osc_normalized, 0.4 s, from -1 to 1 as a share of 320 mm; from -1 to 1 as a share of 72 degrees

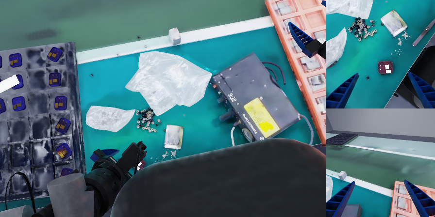R 432 -423 224, 89 36 -29, 37 -93 -2, 102. L 183 87 59, 27 -35 -90, -79 -61 0, 102. Camera 129 8 880, 23 -5 -97, -21 -98 0

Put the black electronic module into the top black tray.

[0.000, 0.000, 0.000, 0.000, 0.000, 0.000, -1.00, 0.005, -0.017, -0.009, 0.076, 0.057, 0.001, -0.20]
